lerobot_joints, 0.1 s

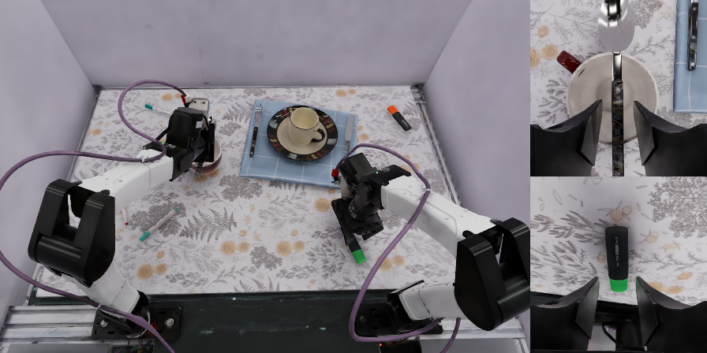R joints 21 82 49 -52 0 6, 190 -227 43, 7 2 -100, 27 -96 0, 42. L joints -20 99 63 -7 -11 -9, 431 173 97, 75 -8 -65, -10 -99 0, 36. Camera -101 15 831, 52 -2 -86, -2 -100 1
{"right_j1.pos": 21.5, "right_j2.pos": 82.1, "right_j3.pos": 48.6, "right_j4.pos": -52.0, "right_j5.pos": -0.3, "right_j6.pos": 6.1, "right_grip.pos": 46, "left_j1.pos": -20.4, "left_j2.pos": 98.7, "left_j3.pos": 63.4, "left_j4.pos": -6.7, "left_j5.pos": -10.8, "left_j6.pos": -9.2, "left_grip.pos": 40}

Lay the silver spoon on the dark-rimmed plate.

{"right_j1.pos": 21.7, "right_j2.pos": 81.0, "right_j3.pos": 50.2, "right_j4.pos": -55.5, "right_j5.pos": 0.0, "right_j6.pos": 6.4, "right_grip.pos": 46, "left_j1.pos": -20.4, "left_j2.pos": 98.9, "left_j3.pos": 63.2, "left_j4.pos": -6.5, "left_j5.pos": -11.3, "left_j6.pos": -9.4, "left_grip.pos": 40}
